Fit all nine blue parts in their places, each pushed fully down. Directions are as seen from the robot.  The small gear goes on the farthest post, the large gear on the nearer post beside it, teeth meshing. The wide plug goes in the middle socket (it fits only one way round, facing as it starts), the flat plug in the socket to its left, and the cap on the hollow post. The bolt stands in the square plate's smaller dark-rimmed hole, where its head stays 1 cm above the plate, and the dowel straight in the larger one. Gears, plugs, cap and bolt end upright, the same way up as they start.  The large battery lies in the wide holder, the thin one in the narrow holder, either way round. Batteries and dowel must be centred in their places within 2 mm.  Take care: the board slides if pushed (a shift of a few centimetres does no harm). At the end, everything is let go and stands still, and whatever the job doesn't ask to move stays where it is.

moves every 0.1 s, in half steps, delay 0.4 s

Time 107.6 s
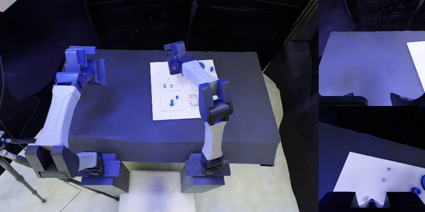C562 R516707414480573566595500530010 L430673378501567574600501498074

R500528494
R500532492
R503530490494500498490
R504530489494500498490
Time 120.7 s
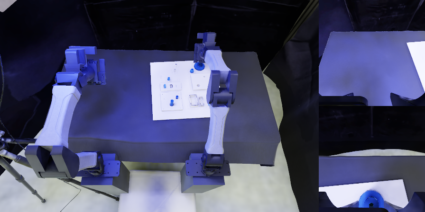C562 R560716440503574568600500496050 L430673378501567574600501498074

R498510493
R498514493
R497514495
R497514495
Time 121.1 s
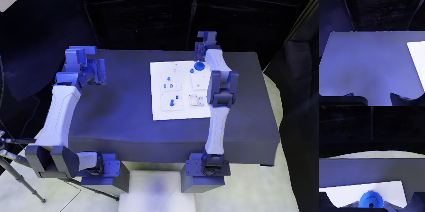C562 R560713440503572569600500496050 L430673378501567574600501498074

R498514493
R497512495
R497512495
R499510496
R499510496
R499520496494500500500
R499526496494498500500
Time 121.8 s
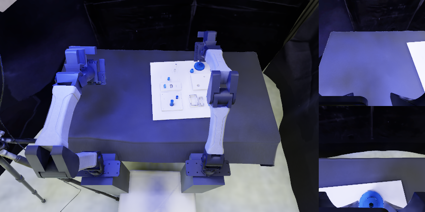C562 R560713440503572569600500496050 L430673378501567574600501498074

R499526496494498500500
R499532496492500500500
R499538496492500500500
R500544494489500501500
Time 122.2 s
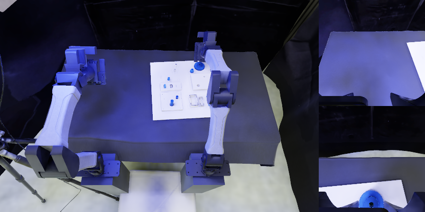C562 R560713440503573569600500496050 L430673378501567574600501498074

R502548494489500501500
R500554494487500500500
R500558494487500500500
R500554494487500500500
R500546494490500499500
R500538494492500500500
R501536496492500500500
R502536494492500500500
R502536494492500500500
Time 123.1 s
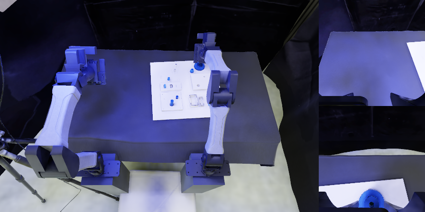C562 R560716440502574567600500496050 L430673378501567574600501498074

R499532496492500500500
R501524496
R501510498
R501494503
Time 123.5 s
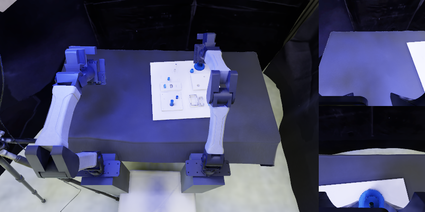C562 R560717440502574567600500496050 L430673378501567574600501498074

R501490504
R501490504
R503490505
R503492505
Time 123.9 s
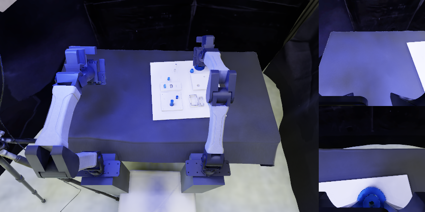C562 R560722438502577564600500496050 L430673378501567574600501498074

R501494504
hold
hold
hold
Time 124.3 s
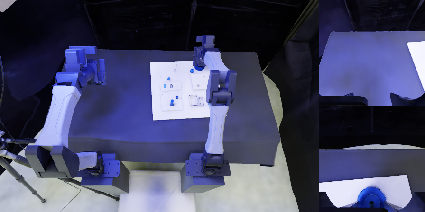C562 R560721439502577564600500496050 L430673378501567574600501498074

hold
hold
R502500501500500500460
R500500500500500500460
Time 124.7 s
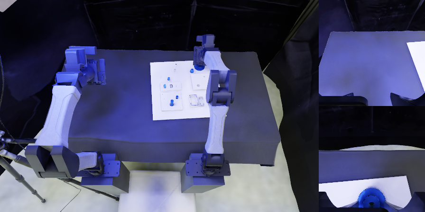C562 R560721439502577564600500496050 L430673378501567574600501498074

R500500500500500500463
R500502500500500500471
R501502498500500500471
R501502498500500500471
hold
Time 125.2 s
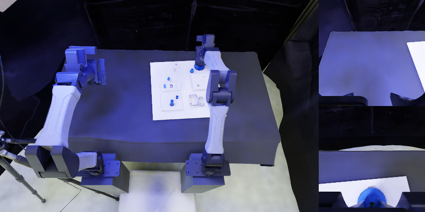C562 R560720439502577564600500497029 L430673378501567574600501498074

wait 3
R499468502504500499490
R499434502508500500490
R492388500513498500490
R485342500519494500490
R487346502521496500490
R463358499525490499490
R435392488525484501490
R421428479518480502490
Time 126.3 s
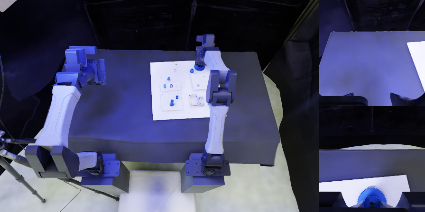C562 R560719438502578563600500497029 L430673378501567574600501498074

R406454479518476502490
R404460487523474501490
R414456492525476501490
R413444496529476503490
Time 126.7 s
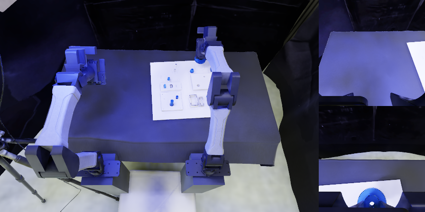C562 R556704437500572569600500499029 L430673378501567574600501498074

R410434501532476504490
R418432502532478506490
R416436501528484505490
R418444500525488506490
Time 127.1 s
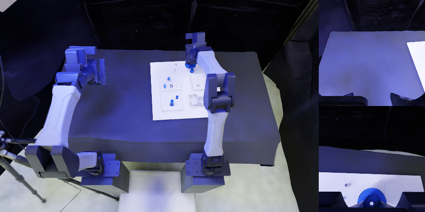C562 R542708432493573568599500510029 L430673378501567574600501498074

R443448501522492505490
R463468503515496505490
R483480507513502504490
R487490508511504504490
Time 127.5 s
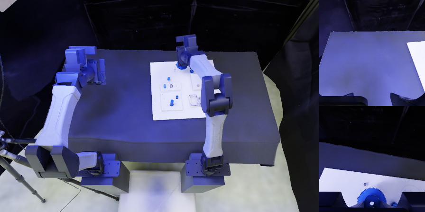C562 R530707430485568572598500520029 L430673378501567574600501498074

R491500508508504502490
R495496509508504502490
R495500509506504500490
R496508507
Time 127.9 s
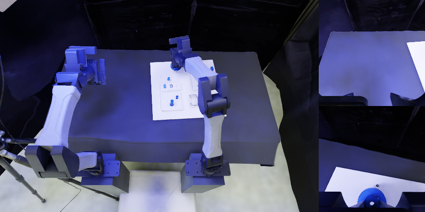C562 R523708428482567572597500524029 L430673378501567574600501498074

R496514505502504501490
R494520505
R494524505500502500490
R495526503
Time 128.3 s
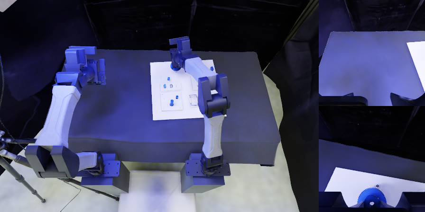C562 R523708429482566573597501524029 L430673378501567574600501498074

R495522503
R495514503
R494508506
R494504506
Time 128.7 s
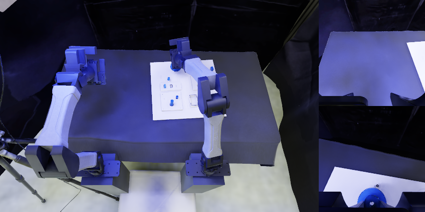C562 R523710429482567572597501523029 L430673378501567574600501498074

R494504506
R494506505
R496506505
R497506501
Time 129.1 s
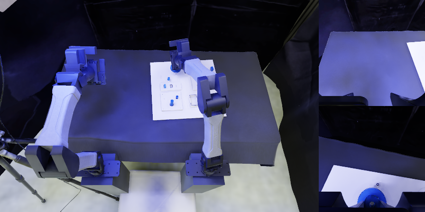C562 R523712428482567572597501523029 L430673378501567574600501498074

hold
hold
hold
hold
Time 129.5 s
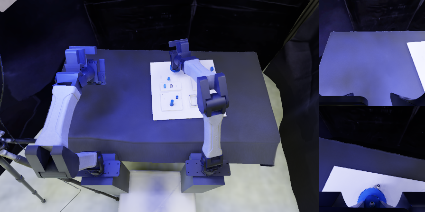C562 R523712429482566573597501523029 L430673378501567574600501498074

hold
hold
R501506498496500499490
R501512498
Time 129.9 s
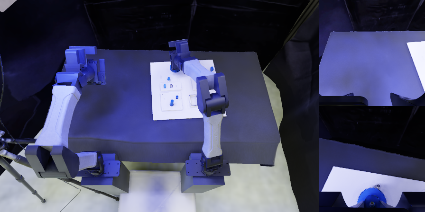C562 R523713429483566573597501523029 L430673378501567574600501498074

R501514498
R501518498494500498490
R501518498494500498490
R501514498
R501512498
R501512498496500499490
R501510498
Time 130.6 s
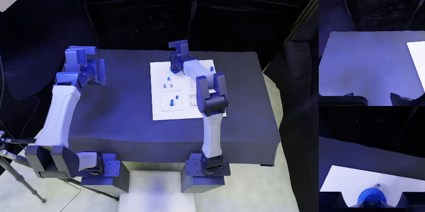C562 R523715429483567572597500522029 L430673378501567574600501498074

R499508497
R501508498
R501508498
R501508498
R499508497
R501508498
R501508498
R499508497
R501508498
R501508498
R499508497
R502502494
R502494494
R502492494
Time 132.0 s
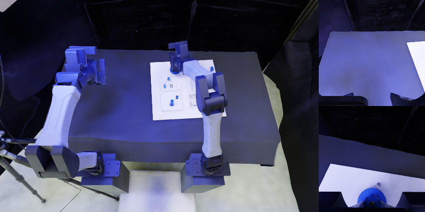C562 R523717429483568572597500522029 L430673378501567574600501498074

R502492494
R502494494
R502494494
R502524492494500498490
R503550490490500497490
R503568490489500496490
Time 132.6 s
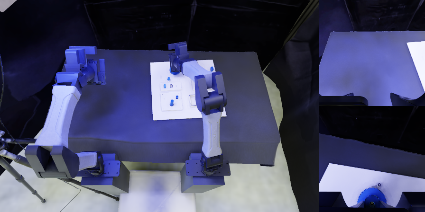C562 R522718429483568571597500522029 L430673378501567574600501498074

R504582489487500496490
R504578489489500496490
R503570490490500497490
R502566494492500498490
R502568501490500497490
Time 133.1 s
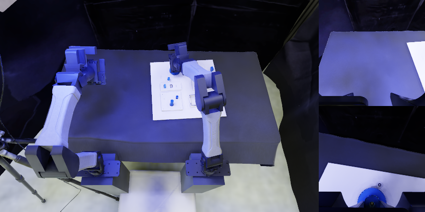C562 R522720430484568571597500522029 L430673378501567574600501498074

R500572506490500499490
R501568504486500498490
R501562503484500497490
R504548499482500497490
R505536497482500497490
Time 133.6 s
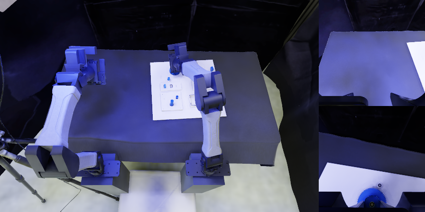C562 R522720430484569570597500522029 L430673378501567574600501498074

R505536497486500498490
R503538497490500499490
R505538497494500498490
R505538497
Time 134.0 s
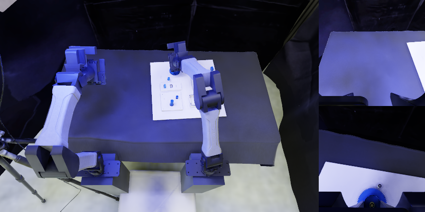C562 R522721430485573566597500522029 L430673378501567574600501498074

R505538497
R505538497
R503538497
R505536497
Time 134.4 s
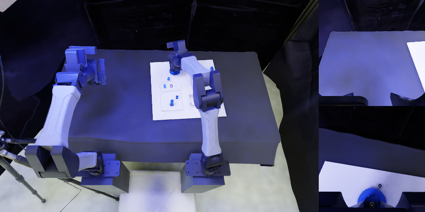C562 R522721430485575564597500522029 L430673378501567574600501498074

R503512499498500499515
R500486500500500500515
R502448501504500501515
R500402508511500504500
R527364515522506505500
R552330522533512508500
R545340524536510507500
R537362528534508506500
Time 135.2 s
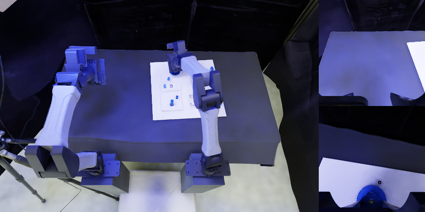C562 R523722428487578561598500522044 L430673378501567574600501498074

R551398524530512505500
R567424519526514504500
R580428519526518504500
R595422525532520506491
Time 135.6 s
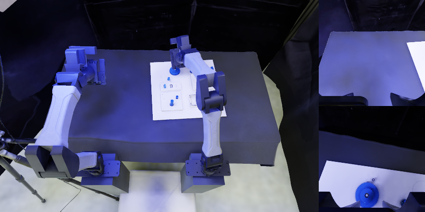C562 R527711428488576564598500519044 L430673378501567574600501498074

R596414534538518506491
R568412536539512504500
R539434537534506504500
R511454537530502503500
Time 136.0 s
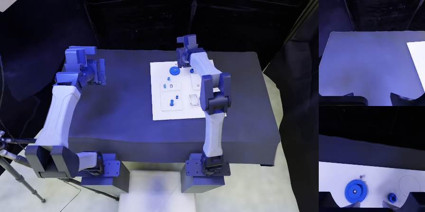C562 R536710427492577564599500513041 L430673378501567574600501498074

R504468533527500502500
R503474532525498501500
R502474534525498501500
R500476534522498503500
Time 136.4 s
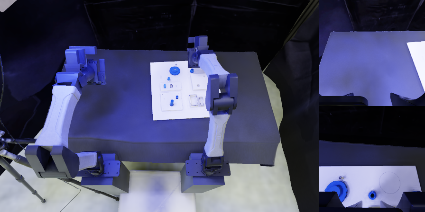C562 R548711427497575566600500505035 L430673378501567574600501498074

R499480531520498502500
R499484531518498502500
R499490529516498501500
R500496527514498502500
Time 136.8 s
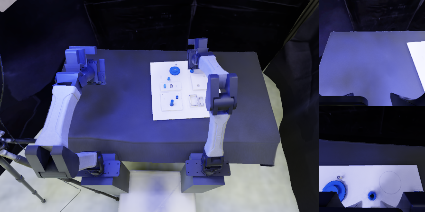C562 R548713427497575567600500505035 L430673378501567574600501498074

R501496525514498502500
R500488527516498501500
R500480527518498502500
R499474529520498502500
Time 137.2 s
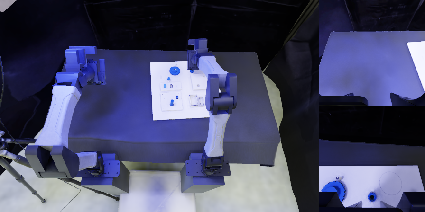C562 R548714427497575567600500505035 L430673378501567574600501498074

R499474529520498502500
R499472529520498502500
R499470529518498502500
R500470527518498502500
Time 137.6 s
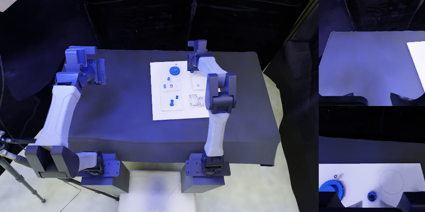C562 R548717427497576565600500505035 L430673378501567574600501498074

R500470527516498501500
R500474521514500502500
R502476515510500501500
R502482507506500500500
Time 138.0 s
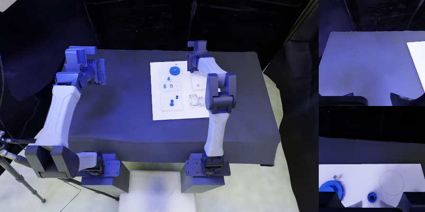C562 R548717428497575567600500505035 L430673378501567574600501498074

R501486503
R503488499
R503488499
R501490498
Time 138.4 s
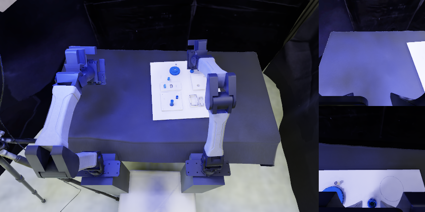C562 R547715430497571571600500505035 L430673378501567574600501498074

R501490498
R501490498
R501492498
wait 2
R501504496
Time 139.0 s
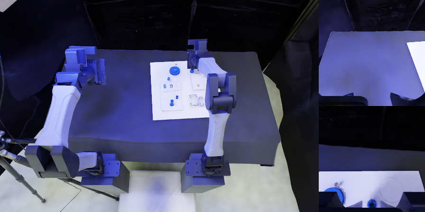C562 R548714431497570571600500505035 L430673378501567574600501498074

R501504496
R501504496
R501504498
R499504497
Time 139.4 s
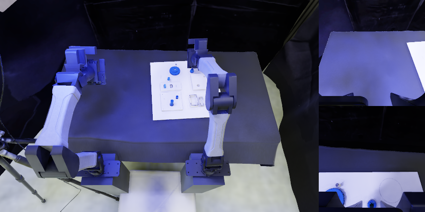C562 R548713431497569572600500505035 L430673378501567574600501498074

R499504497
R499514496496500501500
R499524496
R499524496
R500530494492500500500
R499534496492500500500
R499538496489500501500
R499542496489500501500
R499546496489500501500
R499550497489500501500
R499550497489500501500
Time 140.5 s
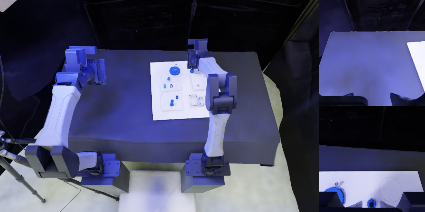C562 R548714430497570571600500505035 L430673378501567574600501498074

R499550497489500501500
R499548497489500501500
R499546497492500500500
R499538497492500500500
R499518502
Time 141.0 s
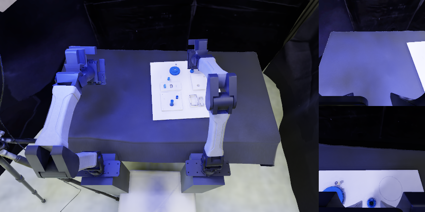C562 R548714430497571571600500505035 L430673378501567574600501498074

hold
R498492506
R498488508
R498490506
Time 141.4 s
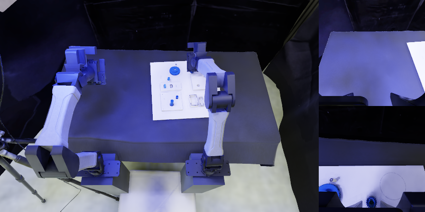C562 R548721429497574567600500505035 L430673378501567574600501498074

R498492506
R499494504
hold
hold
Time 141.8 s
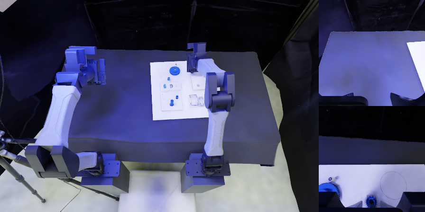C562 R548721429497574567600500505035 L430673378501567574600501498074

hold
R500500500502500501464
R500500500502500501464
R500500500502500501479
R500500500500500500488
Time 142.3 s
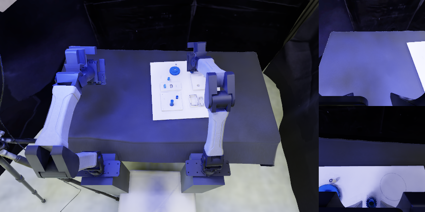C562 R548721430497574567600500505035 L430673378501567574600501498074

R500500500500500500488
R500500500502500501488
hold
hold
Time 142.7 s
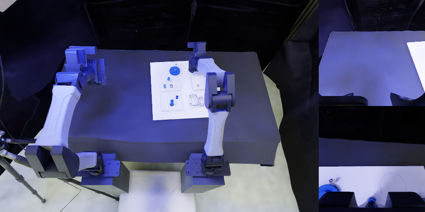C562 R548720430497574567600500505012 L430673378501567574600501498074

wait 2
R499468502504500501490
R499436502508500500490
R495394503515496500490
R490352505520494502490
R462370515522488503490
R435408526522482503490
R435454520515482500490
